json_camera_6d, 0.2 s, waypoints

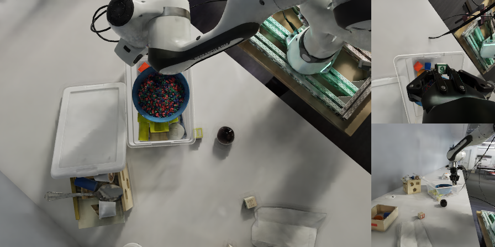R -63 -215 1131, 22 7 97, 97 -7 -22, 30. Camera 1204, 0 -13 -99
{"arm": {"position": [-0.063, -0.215, 1.131], "rotation": [-0.052, -0.995, 0.088, 0.974, -0.070, -0.218], "gripper": 0.030}}

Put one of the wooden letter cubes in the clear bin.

{"arm": {"position": [-0.057, -0.213, 1.178], "rotation": [-0.058, -0.995, 0.080, 0.976, -0.074, -0.203], "gripper": 0.000}}
